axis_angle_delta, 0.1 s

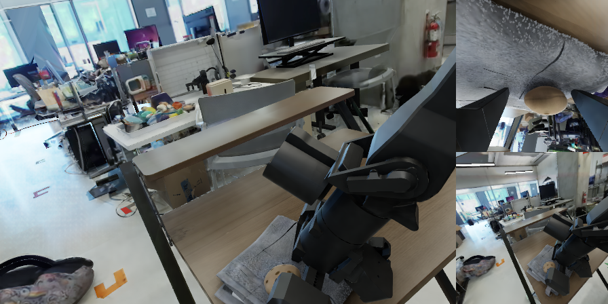R 446 266 30, 47 28 -84, -55 83 -3, 84. Camera 193 428 372, 84 -37 -40, -48 -85 -21

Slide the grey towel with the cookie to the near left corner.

position: -0.2 0.1 1.2; rotation: -0.36 0.84 0.40 0.9; gripper: 8.6
